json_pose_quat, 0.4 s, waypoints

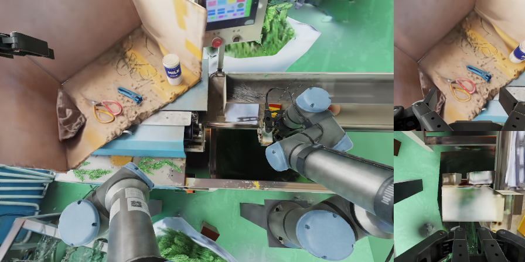R 350 -315 -70, 0 0 -100, 100 0 0, 12. L 373 394 369, 50 5 -86, 3 -100 -4, 87. Camera 83 -2 683, 34 4 -94, 4 -100 -2
{"right": {"position": [0.350, -0.315, -0.070], "rotation": [0.000, 0.707, 0.708, -0.002], "gripper": 0.012}, "left": {"position": [0.373, 0.394, 0.369], "rotation": [0.022, -0.965, -0.011, -0.261], "gripper": 0.087}}

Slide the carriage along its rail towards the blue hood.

{"right": {"position": [0.350, -0.192, -0.073], "rotation": [0.000, 0.707, 0.708, -0.001], "gripper": 0.013}}
